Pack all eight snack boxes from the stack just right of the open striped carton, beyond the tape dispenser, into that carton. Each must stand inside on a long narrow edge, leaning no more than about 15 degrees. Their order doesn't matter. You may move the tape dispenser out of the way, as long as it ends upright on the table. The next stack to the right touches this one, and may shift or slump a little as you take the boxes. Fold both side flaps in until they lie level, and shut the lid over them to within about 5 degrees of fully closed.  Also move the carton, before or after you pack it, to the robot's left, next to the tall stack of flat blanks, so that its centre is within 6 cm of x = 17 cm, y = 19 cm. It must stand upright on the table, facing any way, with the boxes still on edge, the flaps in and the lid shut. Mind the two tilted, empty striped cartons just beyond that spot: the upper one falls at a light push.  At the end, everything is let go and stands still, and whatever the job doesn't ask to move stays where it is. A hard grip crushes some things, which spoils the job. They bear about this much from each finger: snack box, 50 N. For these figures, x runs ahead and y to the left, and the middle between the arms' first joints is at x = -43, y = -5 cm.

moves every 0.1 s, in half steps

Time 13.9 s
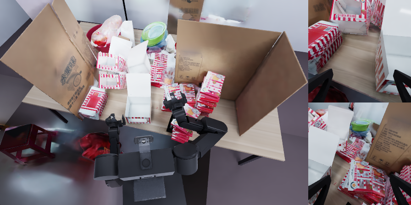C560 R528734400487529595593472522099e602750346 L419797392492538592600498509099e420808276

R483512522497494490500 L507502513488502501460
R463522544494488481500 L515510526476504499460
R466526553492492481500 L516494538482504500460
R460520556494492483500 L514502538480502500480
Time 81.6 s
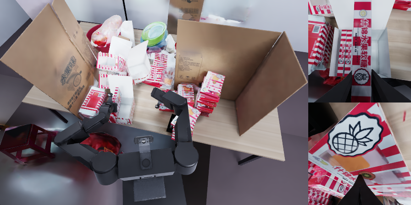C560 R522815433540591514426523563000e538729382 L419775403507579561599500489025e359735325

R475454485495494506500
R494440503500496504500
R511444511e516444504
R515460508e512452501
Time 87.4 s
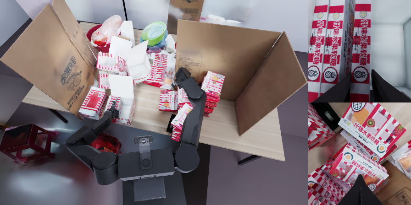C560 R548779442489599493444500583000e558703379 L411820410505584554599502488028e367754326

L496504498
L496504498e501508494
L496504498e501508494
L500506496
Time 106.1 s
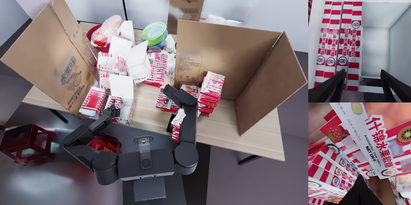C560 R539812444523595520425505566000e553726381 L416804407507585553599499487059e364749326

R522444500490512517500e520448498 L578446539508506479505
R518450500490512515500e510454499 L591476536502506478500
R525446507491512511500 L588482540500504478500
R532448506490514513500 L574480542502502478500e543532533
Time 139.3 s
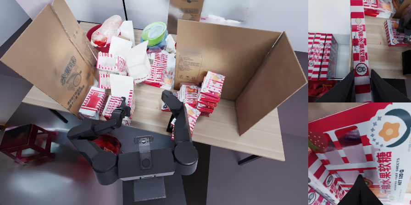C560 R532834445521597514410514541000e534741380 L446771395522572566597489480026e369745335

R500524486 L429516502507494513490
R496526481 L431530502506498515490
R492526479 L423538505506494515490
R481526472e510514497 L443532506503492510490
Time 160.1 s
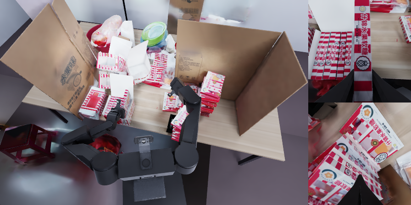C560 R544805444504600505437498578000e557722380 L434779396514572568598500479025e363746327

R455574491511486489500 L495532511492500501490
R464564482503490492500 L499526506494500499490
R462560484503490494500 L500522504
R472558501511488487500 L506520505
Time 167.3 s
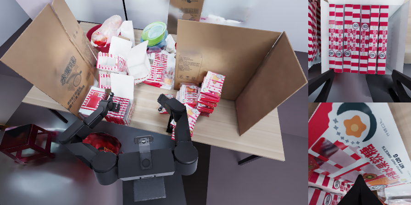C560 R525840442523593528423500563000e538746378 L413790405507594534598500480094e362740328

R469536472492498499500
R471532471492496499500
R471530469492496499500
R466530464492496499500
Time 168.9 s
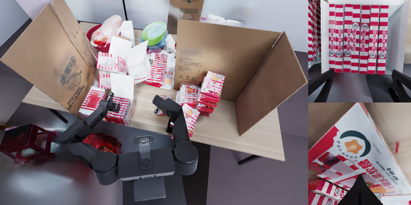C560 R517840435525595520422507563000e532747378 L413790405507594534598500480094e362740328

R441530453487492505500
R437530453487492507500
R441528453489492505500
R443528453489492505500
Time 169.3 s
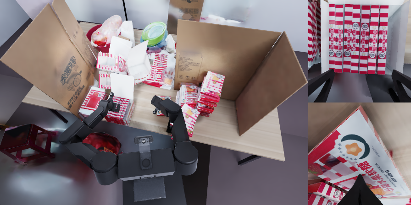C560 R514840433525595518422509562000e530747378 L413790405507594534598500480094e362740328

R439528451487492507500
R439528451487492507500
R437528451487492507500
R437528451489492505500
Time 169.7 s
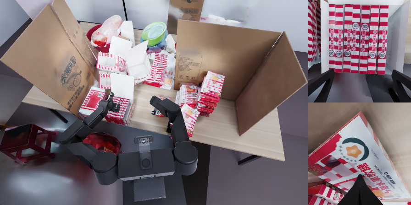C560 R511840431524596515421510561000e529747378 L413790405507594534598500480094e362740328

R437528451489492505500
R439530451487492507500
R441528449487492507500
R443528449487492505500
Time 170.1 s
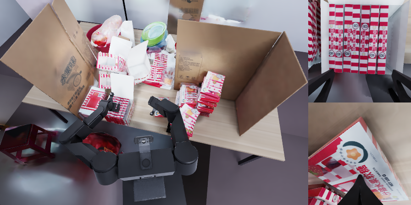C560 R507841428524596512421512560000e527747378 L413790405507594534598500480094e362740328

R443526451489492505500
R447522454489492505500
R452498458491494505500
R460476465493494505500
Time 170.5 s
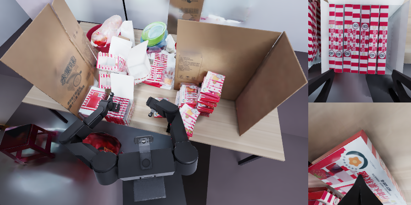C560 R502840423523597509420514558000e528746378 L413790405507594534598500480094e362740328

R493450493503496506500
R542430521512502503500e585458516
R582424541518508502500e607454512
R591426546524504499500
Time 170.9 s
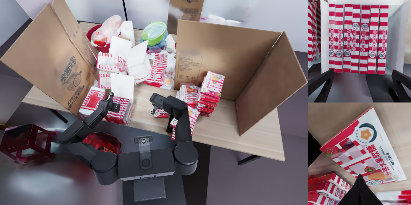C560 R512827428524595518421508561000e542740380 L413790405507594534598500480094e362740328

R579440533522504502500
R573442528520504504500
R536462516512500503500e549474495
R503482506e512480501
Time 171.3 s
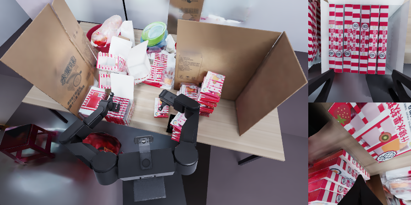C560 R527818433524593527424501565000e559735378 L413790405507594534598500480094e362740328

R486496502
R480504496
R482504496
R480504496
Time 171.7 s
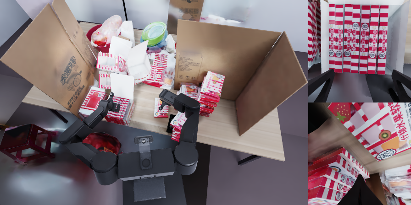C560 R527818433524593527423501564000e559734378 L413790405507594534598500480094e362740328

R482504496
R488504497
R496502498
hold
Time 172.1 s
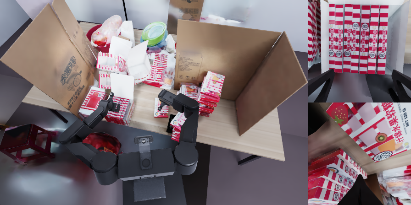C560 R525818433523593528422501563000e557735379 L413790405507594534598500480094e362740328

hold
R492526517501502506500
R484550534503500510500
R492566539504504504500
R509548525502506500500
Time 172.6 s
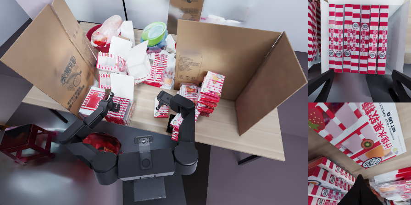C560 R519826438515594531421493561000e550738379 L413790405507594534598500480094e362740328

R513546528502508502500
R509550541506506505500
R505562541504508502500
R510568519500506500500
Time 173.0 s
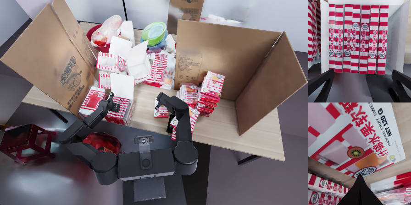C560 R515835445510594534421487560000e541743379 L413790405507594534598500480094e362740328

R523564509500506496500
R530544497499506494500
R527526489497504494500
R523526478492500495500
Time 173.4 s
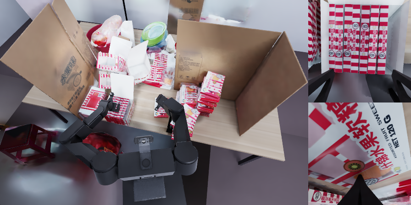C560 R515841446510593534421487560000e535746378 L413790405507594534598500480094e362740328

R521530472492498495500
R516530466491498493500
R511530457489496495500
R509530455486496496500
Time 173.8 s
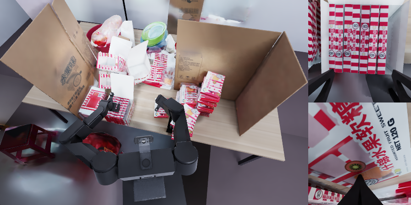C560 R515841444512594533419490558000e535746378 L413790405507594534598500480094e362740328

R507530453486496498500
R505528454486496496500
R505530452486494498500
R503528452486494498500
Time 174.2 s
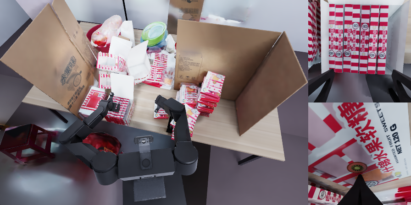C560 R514841440513595530417493556000e537745378 L413790405507594534598500480094e362740328

R503528452486496498500
R501528452486496496500
R501528452486494498500
R501528452486494498500
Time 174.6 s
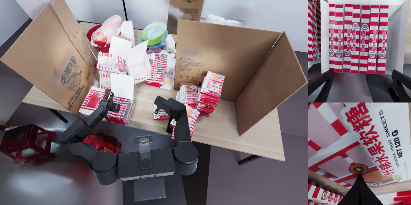C560 R513841437514595527415497553000e538745379 L413790405507594534598500480094e362740328

R504528450486494498500
R502528450486494498500
R502528450486496498500
R500500500500500500500
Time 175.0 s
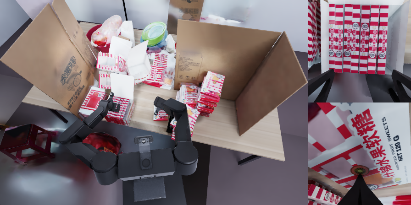C560 R512841433514596525414500551000e538744379 L413790405507594534598500480094e362740328

R500500500500500500500
R513502510
R515502510
R515502510
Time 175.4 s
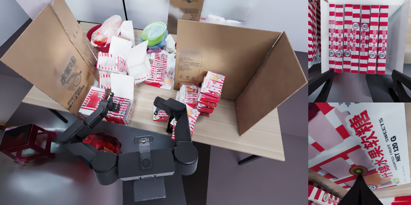C560 R511841434513596524413499550000e538744379 L413790405507594534598500480094e362740328

R515502508
R515474506
R515446506
R508420505508508505500
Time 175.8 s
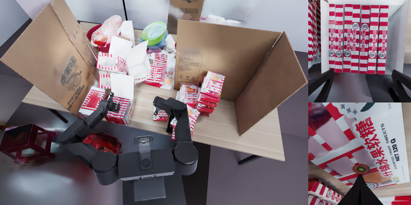C560 R511836432516596524414501551000e541742379 L413790405507594534598500480094e362740328

R515404514515516508500
R520410502517522512500
R517414494519526514500
R505448492511516513500
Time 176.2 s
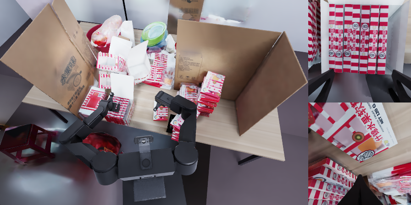C560 R514819434515593535423490562000e555739378 L413790405507594534598500480094e362740328

R503492490499504508500
R509508495
R510502499
R512500501
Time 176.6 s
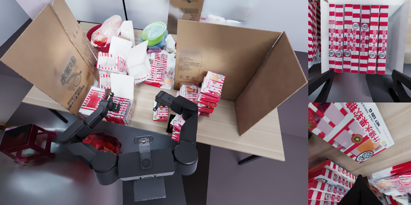C560 R513818433514593534423488563000e557740377 L413790405507594534598500480094e362740328

R510502501
R510500501
R510500501
R510500501
R508500501
R506500501
hold
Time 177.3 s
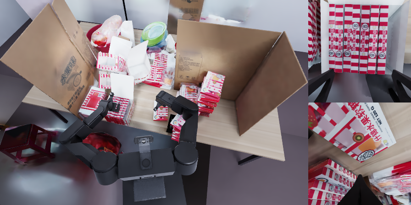C560 R515818433514593534423489563000e557740377 L413790405507594534598500480094e362740328

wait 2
R499528508493500505500
R498558516485498508500
R511572525482500500500
R497540524490502499500
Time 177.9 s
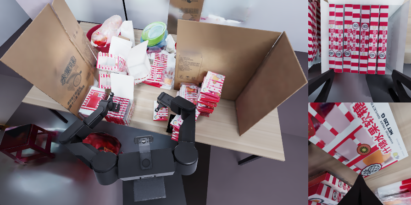C560 R516830433509597523423492563000e551741378 L413790405507594534598500480094e362740328

R489534525494500499500
R491548525489500505500
R504556523492502499500
R501548510496502496500
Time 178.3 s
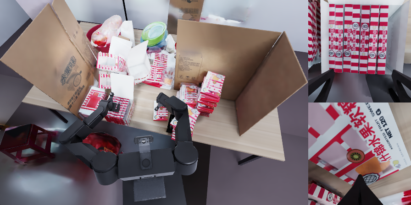C560 R514838437505598517422493562000e539743379 L413790405507594534598500480094e362740328

R501548494496500496500
R491536487496498496500
R486528478496494496500
R481530468494492495500
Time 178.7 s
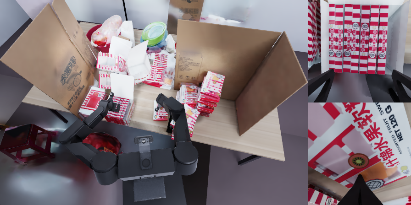C560 R515841438507598517422495562000e535745379 L413790405507594534598500480094e362740328

R480530462492490495500
R475530455492490497500
R473530451490490497500
R468530446488488501500
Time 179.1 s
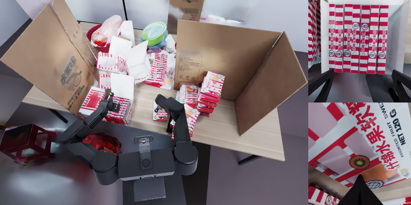C560 R514841436510598517419498559000e535744379 L413790405507594534598500480094e362740328

R468530446488488501500
R468530444488488501500
R470530444488488501500
R470530444486488500500
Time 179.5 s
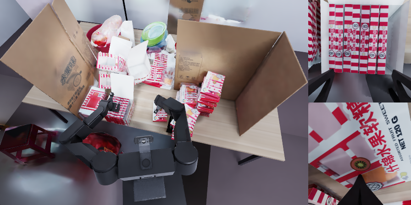C560 R512841433511598516417500556000e536744379 L413790405507594534598500480094e362740328

R500500500500500500500
R500500500500500500500
hold
hold
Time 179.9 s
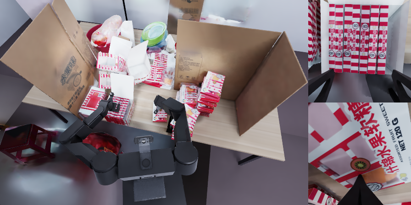C560 R512841433511598515416501555000e536744379 L413790405507594534598500480094e362740328

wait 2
R502476500
R502452500
R496428504502502504500
R481412510505502509500
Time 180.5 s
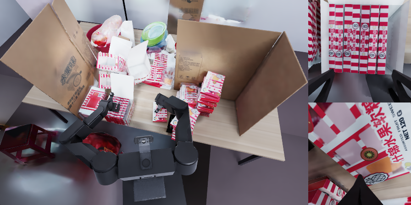C560 R515833432513598513419503559000e542740380 L413790405507594534598500480094e362740328

R470402503506506515500
R471400493506510517500
R476432497505504513500
R477466504503498508500
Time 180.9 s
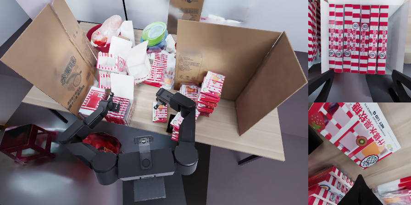C560 R514820431508599515424496565000e552734380 L413790405507594534598500480094e362740328

R480490500
R482494498
R482494498
R482492500
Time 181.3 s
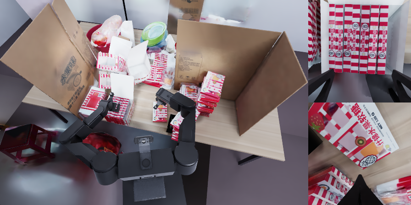C560 R513819431507599515424496564000e552734380 L413790405507594534598500480094e362740328

R486494500
R490496499
R494496501
R496498502
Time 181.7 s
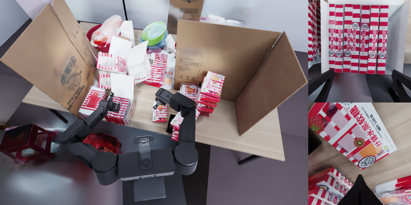C560 R512819431506599515423495564000e551735380 L413790405507594534598500480094e362740328

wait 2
R498528502500500496500
R498558502499500494500
R500584498495500491500
R511576489493502491500
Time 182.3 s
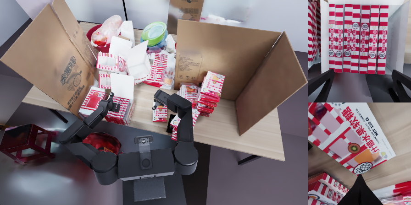C560 R509827432507599515422496562000e545738380 L413790405507594534598500480094e362740328

R521572492495506489500
R520572502497504492500
R512570499497504494500
R512560483495502491500
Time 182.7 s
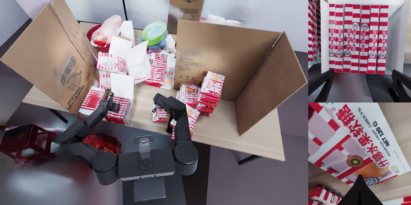C560 R510838432509599513422499563000e537743379 L413790405507594534598500480094e362740328

R514544483497498494500
R512530483499496494500
R507524477497494494500
R501522470494492495500
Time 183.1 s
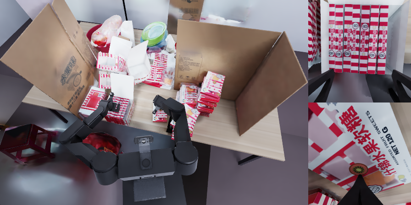C560 R510841431512598514420501561000e536745378 L413790405507594534598500480094e362740328

R500522464492490495500
R496520459492490495500
R499520458492490495500
R500520460492492497500
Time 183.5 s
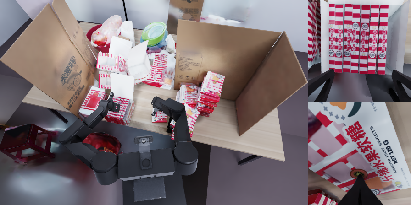C560 R507841427513598513417503555000e536745379 L413790405507594534598500480094e362740328

R508520463492492497500
R510520463492492497500
R510520461492492495500
R508520461492492495500
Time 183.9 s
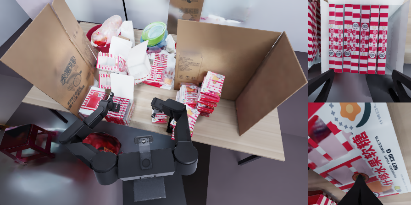C560 R506841423513598512414505551000e538745379 L413790405507594534598500480094e362740328

R506520460492492495500
R508520461492492495500
R508520461492492495500
R508520461492492495500
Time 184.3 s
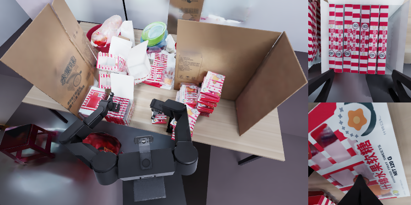C560 R505841419515598511412508546000e539745379 L413790405507594534598500480094e362740328

R508520461492492495500
R508520461492492497500
R510520461492492497500
R511520459492492495500
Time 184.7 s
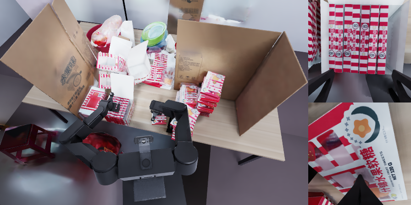C560 R504841415515598511410509542000e539745379 L413790405507594534598500480094e362740328

R511520459493492493500
R510520461492492495500
R510520461492492495500
R510520461492492495500
